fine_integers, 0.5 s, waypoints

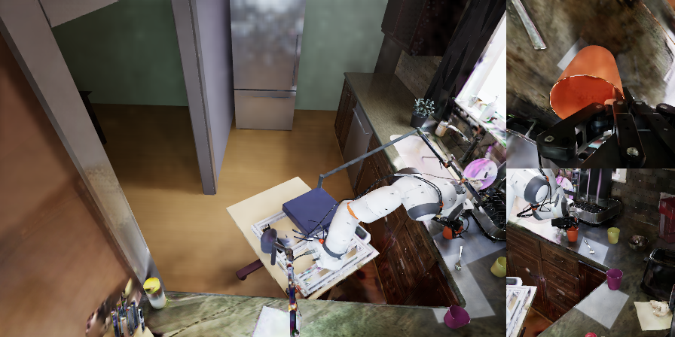R 635 -216 70, 35 -9 -93, -13 98 -14, 4. Camera -790 -470 1297, 39 65 -65, 86 -51 0
63460,-21579,7030,-2185,27805,-1649,415

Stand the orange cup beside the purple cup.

60941,-21404,10760,-2042,27776,-1741,0
